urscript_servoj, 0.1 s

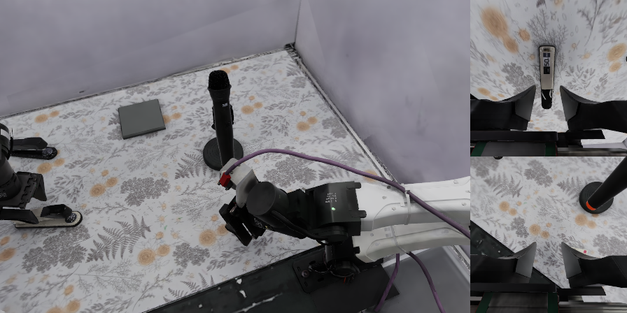R joints 66 42 25 -23 24 19, 150 -114 100, 67 47 -58, 58 -81 0, 55. L joints 0 105 79 -59 -14 -72, 343 319 63, 7 25 -97, 96 -28 -1, 56. Camera -124 -19 729, 55 -19 -82, -34 -94 -1
servoj([1.1579, 0.7284, 0.4330, -0.3931, 0.4229, 0.3403]) # right
rq_move(99) # right
servoj([0.0070, 1.8396, 1.3775, -1.0380, -0.2527, -1.2572]) # left
rq_move(97) # left

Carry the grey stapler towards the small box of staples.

servoj([0.0123, 1.8487, 1.3402, -0.9926, -0.2447, -1.2394]) # left
rq_move(96) # left
